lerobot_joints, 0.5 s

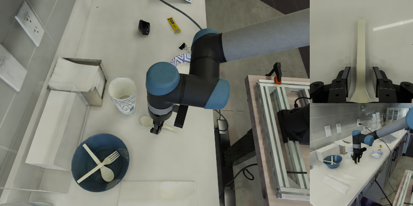R joints -186 -70 101 -120 -90 -172, 590 74 25, -1 1 -100, 24 97 0, 28. Camera 591 331 685, 3 -46 -89, -100 -7 0
{"j1.pos": -186.0, "j2.pos": -70.4, "j3.pos": 100.9, "j4.pos": -120.4, "j5.pos": -89.8, "j6.pos": -171.9, "grip.pos": 33}

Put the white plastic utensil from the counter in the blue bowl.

{"j1.pos": -186.0, "j2.pos": -70.3, "j3.pos": 101.0, "j4.pos": -120.6, "j5.pos": -89.8, "j6.pos": -171.8, "grip.pos": 0}
